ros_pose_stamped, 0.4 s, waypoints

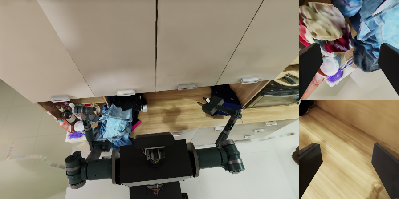R 489 -445 213, 70 46 -55, 60 -80 10, 56. L 427 412 279, 32 -1 -95, -66 -72 -21, 62. Camera -135 19 1393, 50 -3 -86, -10 -99 -2
right_pose: {position: {x: 0.4889, y: -0.4445, z: 0.2131}, orientation: {x: -0.828, y: -0.300, z: -0.461, w: 0.108}}
right_gripper: {position: 0.0556}
left_pose: {position: {x: 0.4274, y: 0.4118, z: 0.2788}, orientation: {x: -0.916, y: 0.368, z: -0.153, w: 0.053}}
left_gripper: {position: 0.0625}

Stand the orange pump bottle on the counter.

right_pose: {position: {x: 0.4515, y: -0.3693, z: 0.2811}, orientation: {x: -0.700, y: -0.280, z: -0.610, w: 0.244}}
right_gripper: {position: 0.0563}
left_pose: {position: {x: 0.4274, y: 0.4119, z: 0.2788}, orientation: {x: -0.916, y: 0.367, z: -0.152, w: 0.053}}
left_gripper: {position: 0.0627}
